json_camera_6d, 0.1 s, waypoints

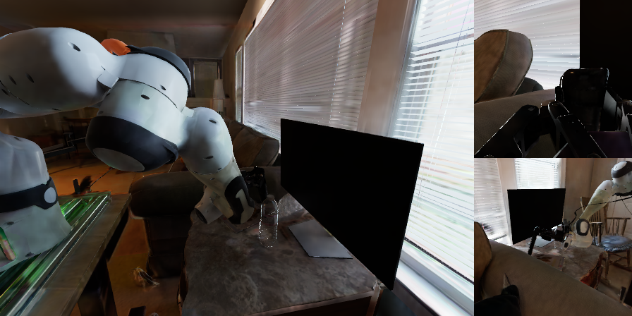R 98 68 878, 65 -38 65, 75 16 -65, 45. Camera 509, 1 -96 -27
{"arm": {"position": [0.098, 0.068, 0.878], "rotation": [-0.144, -0.910, -0.390, 0.745, 0.160, -0.647], "gripper": 0.045}}

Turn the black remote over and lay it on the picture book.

{"arm": {"position": [0.089, 0.072, 0.886], "rotation": [-0.114, -0.909, -0.401, 0.775, 0.171, -0.609], "gripper": 0.005}}
